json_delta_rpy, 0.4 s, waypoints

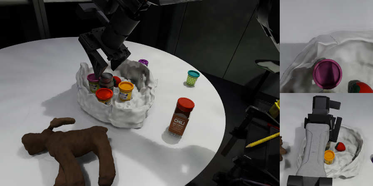R 548 161 102, 57 5 -82, 10 -100 1, 69. Camera 213 468 348, 45 -69 -57, -78 -62 13

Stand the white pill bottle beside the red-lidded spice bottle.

{"arm": {"position": {"x": 2.5, "y": -0.7, "z": -17.1}, "rotation": {"roll": 0.2, "pitch": 0.1, "yaw": 0.5}}}
